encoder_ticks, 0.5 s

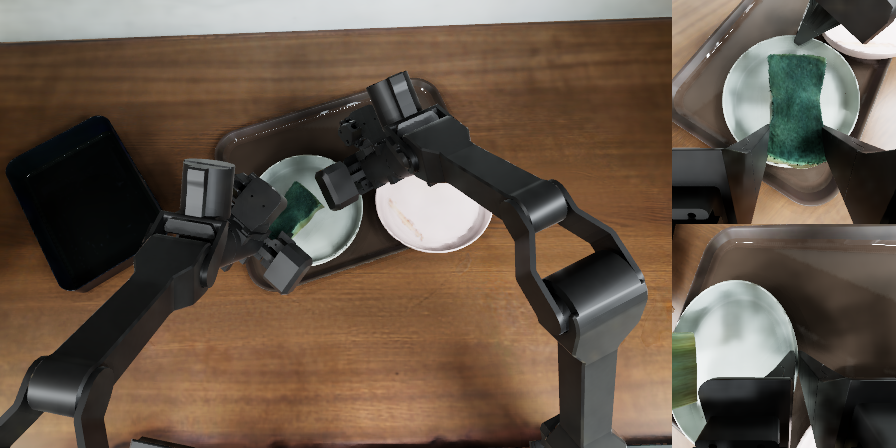R joints 23 125 85 -23 -20 -2, 436 3 41, 25 48 -84, 54 -79 -29, 1. L joints -13 89 44 -12 16 28, 340 121 79, 45 -39 -80, -70 -71 -5, 39. Camera 67 26 791, 36 1 -93, -4 -100 -2
2312,3471,3014,1782,1819,2020,1,1899,3063,2552,1914,2228,2363,39

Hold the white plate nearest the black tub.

2298,3474,3000,1808,1764,2030,0,2098,2908,2517,1718,2233,2466,29
